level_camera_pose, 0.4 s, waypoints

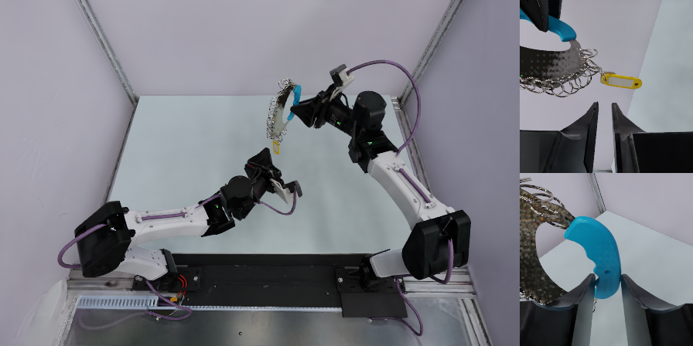R 98 599 576, -76 -1 65, 62 26 74, 27. L 15 685 477, 57 1 82, 25 95 -18, 13. Camera 952, -1 85 52, 100 1 0
R525650394424499565562526574027 L504671369557501582525595482013

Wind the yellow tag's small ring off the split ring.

R523651391422501562560529575000 L504671369555502583527594480012
